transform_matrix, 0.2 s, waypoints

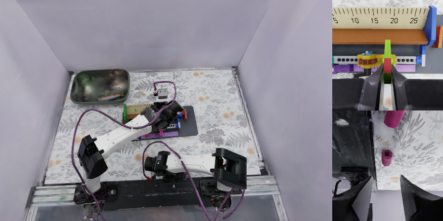R 75 -124 58, 2 -26 -97, 100 8 0, 48. L 322 -24 179, 71 5 -71, 6 -100 -1, 8. Camera -81 -27 966, 48 -3 -88, -4 -100 1
right matrix: -0.082 0.996 0.023 0.075 0.963 0.085 -0.257 -0.124 -0.258 0.001 -0.966 0.058; gripper: 0.048
left matrix: 0.706 0.058 0.706 0.322 0.037 -0.998 0.046 -0.024 0.707 -0.007 -0.707 0.179; gripper: 0.008

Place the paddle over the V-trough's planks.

left matrix: 0.703 0.057 0.709 0.322 0.037 -0.998 0.043 -0.024 0.710 -0.004 -0.704 0.169; gripper: 0.000
